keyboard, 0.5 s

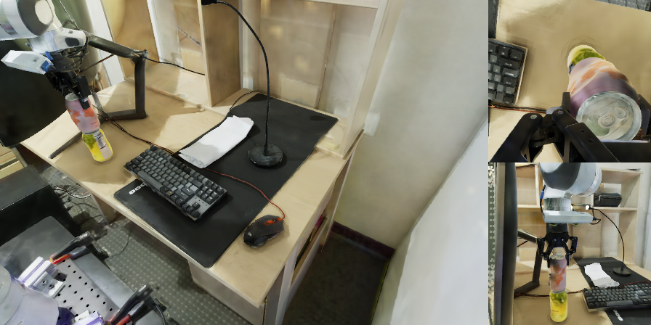R -515 407 752, 0 100 0, -90 0 43, 64. Camera 624, -1 65 76, 100 1 0

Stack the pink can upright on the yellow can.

> x1
